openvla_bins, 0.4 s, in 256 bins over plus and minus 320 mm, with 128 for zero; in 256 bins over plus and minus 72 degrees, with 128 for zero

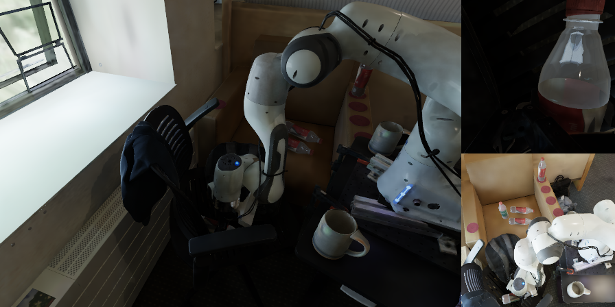R -28 295 974, -8 79 61, -31 56 -77, 63. Camera 588, 1 -76 -65

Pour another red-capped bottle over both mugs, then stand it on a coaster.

130 108 120 128 124 125 66
